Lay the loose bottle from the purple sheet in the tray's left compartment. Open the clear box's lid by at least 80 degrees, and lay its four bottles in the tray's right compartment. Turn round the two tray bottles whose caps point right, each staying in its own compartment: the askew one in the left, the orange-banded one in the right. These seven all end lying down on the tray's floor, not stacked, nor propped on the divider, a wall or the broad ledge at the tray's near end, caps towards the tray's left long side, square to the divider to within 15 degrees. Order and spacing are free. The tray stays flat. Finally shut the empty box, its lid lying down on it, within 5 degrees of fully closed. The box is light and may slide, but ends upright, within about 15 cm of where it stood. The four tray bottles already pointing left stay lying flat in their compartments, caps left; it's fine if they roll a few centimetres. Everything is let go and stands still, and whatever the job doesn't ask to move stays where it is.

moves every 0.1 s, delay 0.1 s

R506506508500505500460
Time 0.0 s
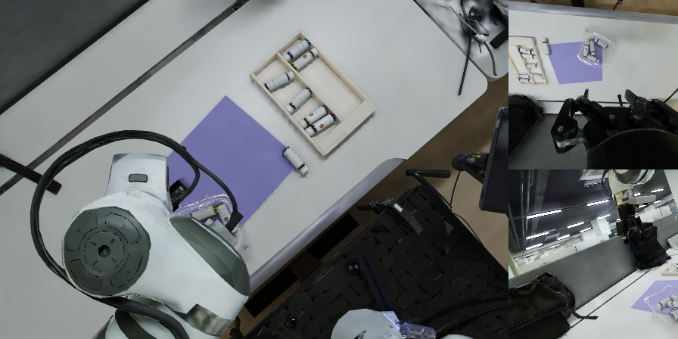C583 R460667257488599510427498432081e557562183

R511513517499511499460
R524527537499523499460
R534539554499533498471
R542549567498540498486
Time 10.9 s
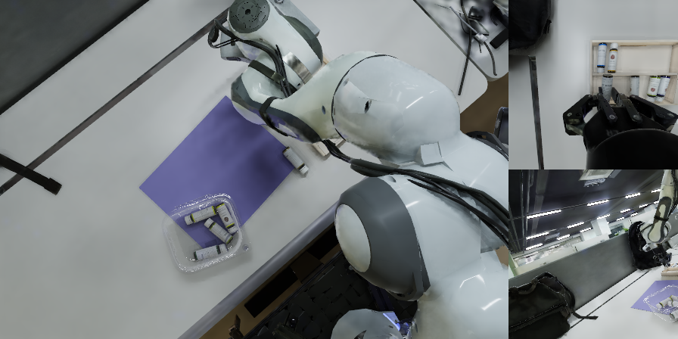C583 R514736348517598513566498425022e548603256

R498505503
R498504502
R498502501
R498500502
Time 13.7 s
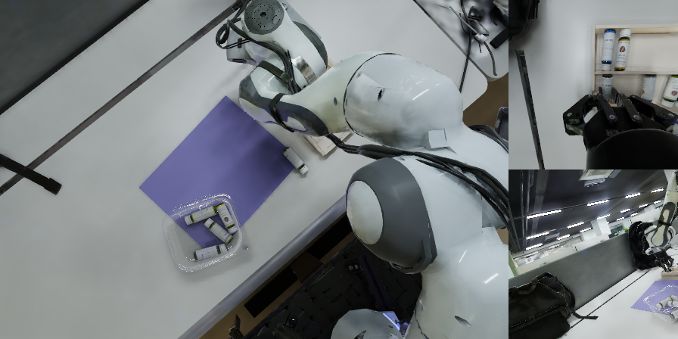C583 R512747348508599509566501425025e553610261

R497502495496499502500
R496501495497498502500
R497500496497498502500
R499500497
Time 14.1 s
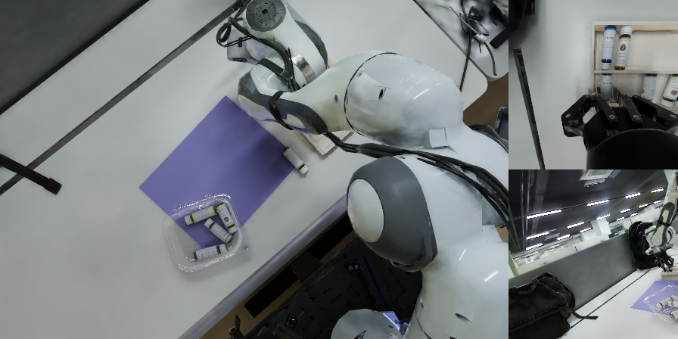C583 R512747348507600507566500425030e553611261

hold
hold
hold
hold
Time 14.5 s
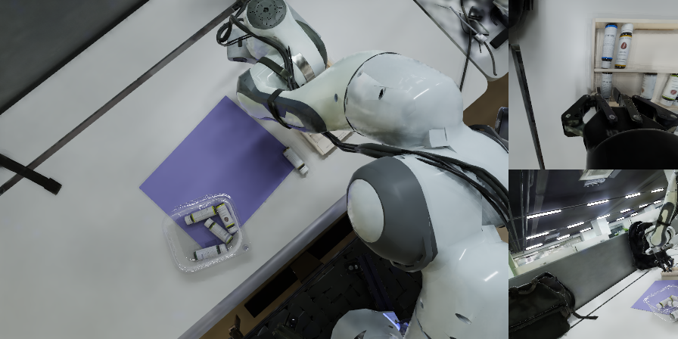C583 R511747347506600506567500426030e553611261

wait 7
R500494499
R500487498
R511476503499501500500
R523465507498502501500
R548466518497504502500
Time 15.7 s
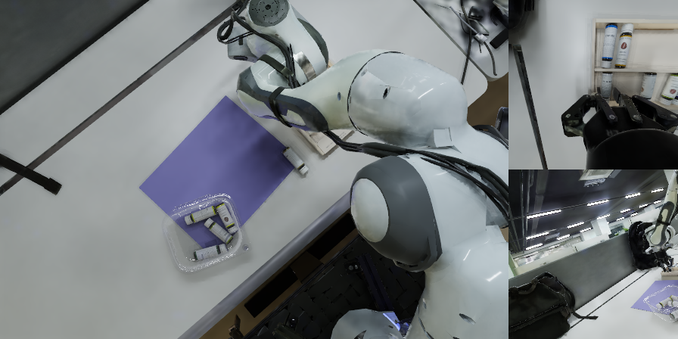C583 R512745348505600504567500425030e555611261

R567472527496505504500
R563485525497504504500
R550496520498503503500
R524502511499502502500
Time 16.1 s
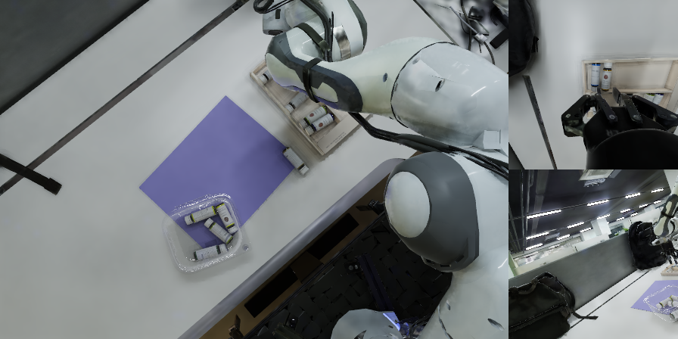C583 R530738355501600501564500423030e563609261

R503505505
R493504502
R492502502
R496500502
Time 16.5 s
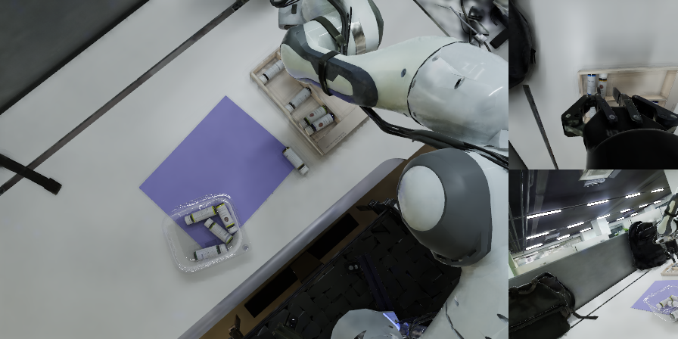C583 R534739356499600500563501422030e567610261

R499500503
R501500502
R502501501
R502501501
